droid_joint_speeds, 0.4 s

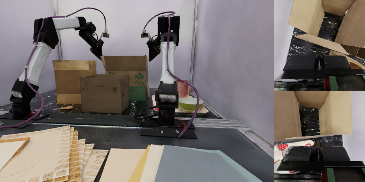R joints -2 123 138 -91 -46 -87, 439 -222 255, 21 71 -67, 97 -7 23, 0. L joints -17 120 135 -71 32 46, 444 99 260, 30 -65 -70, -94 -32 -10, 0. Camera -557 -257 250, 97 12 -20, 12 -99 0

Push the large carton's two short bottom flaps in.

[0.13, -0.02, -0.05, 0.14, 0.03, 0.12, 1.00, -0.29, 0.13, 0.14, 0.23, -0.21, -0.51, 1.00]
